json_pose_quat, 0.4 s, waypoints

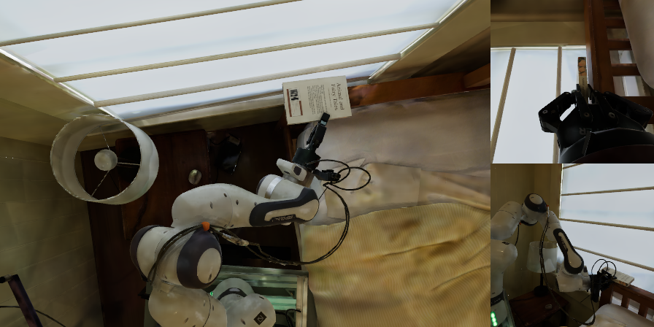R 605 -240 145, 93 -36 1, 2 0 -100, 21. Camera 395 -7 1348, 5 0 -100, 6 -100 0
{"arm": {"position": [0.605, -0.240, 0.145], "rotation": [0.406, -0.395, 0.580, -0.585], "gripper": 0.021}}

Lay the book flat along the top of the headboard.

{"arm": {"position": [0.607, -0.239, 0.133], "rotation": [0.410, -0.395, 0.578, -0.585], "gripper": 0.000}}
